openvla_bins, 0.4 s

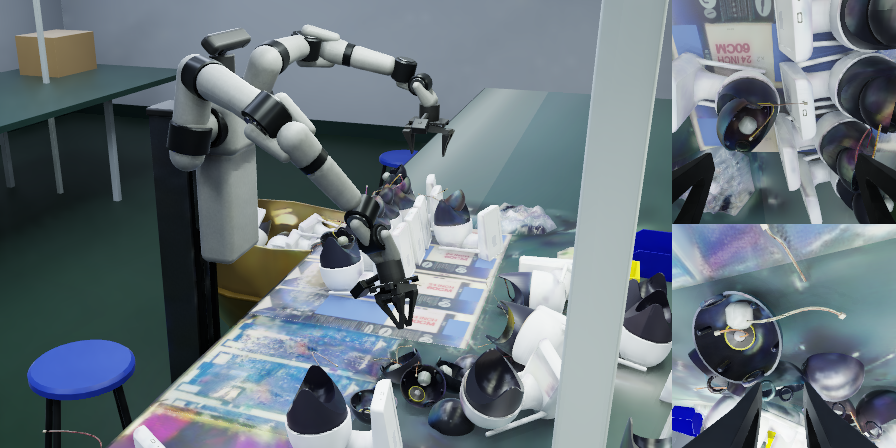R 144 209 1662, 25 97 -7, 64 -11 76, 26. L 261 -207 2216, 0 94 34, -93 -12 35, 88. Camera 869, 0 -94 -34

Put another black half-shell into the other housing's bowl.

135 163 125 133 125 127 75 128 128 128 128 128 128 254
